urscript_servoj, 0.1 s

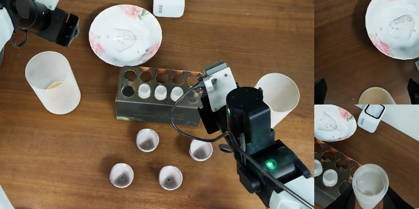R joints 24 57 35 -9 11 -11, 317 -139 202, 84 19 -50, 36 -89 27, 28. L joints -3 108 97 -51 11 20, 467 201 191, 45 -21 -87, -43 -90 0, 87. Camera 4 3 856, 38 -4 -92, 1 -100 4
servoj([0.4147, 0.9951, 0.6047, -0.1562, 0.1925, -0.1961]) # right
rq_move(183) # right
servoj([-0.0586, 1.8838, 1.7014, -0.8975, 0.1890, 0.3458]) # left
rq_move(31) # left

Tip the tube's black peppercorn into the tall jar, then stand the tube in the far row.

servoj([0.4167, 0.9899, 0.5995, -0.1552, 0.2115, -0.2014]) # right
rq_move(195) # right
rq_move(28) # left
